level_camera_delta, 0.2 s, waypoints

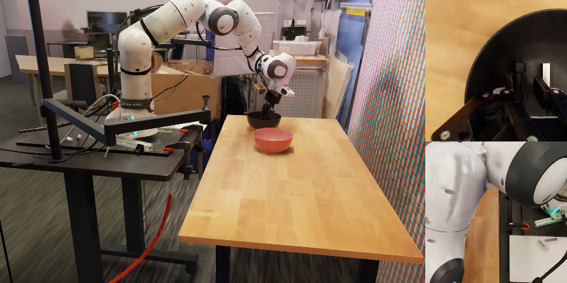R 247 519 1719, -33 95 -3, -8 0 100, 26. Camera 553, 0 34 94, 100 0 0

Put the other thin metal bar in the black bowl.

R500480500500500500501
